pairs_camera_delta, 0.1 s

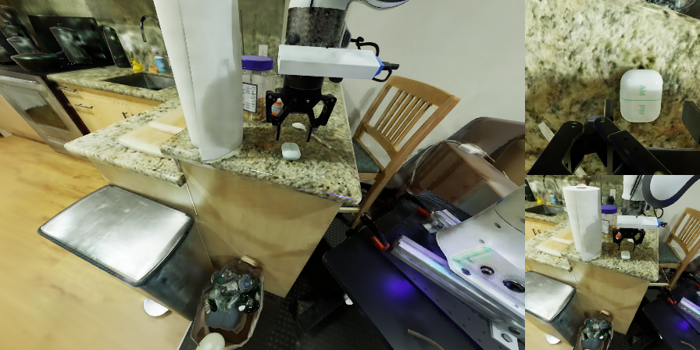R 72 -89 395, -5 75 66, -100 -5 -2, 67. Camera 240, 6 -75 -66

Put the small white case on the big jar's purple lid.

position x=+1 y=+22 z=+20 rotation rx=-0.4 ry=-1.1 rz=-0.8 grip=+1
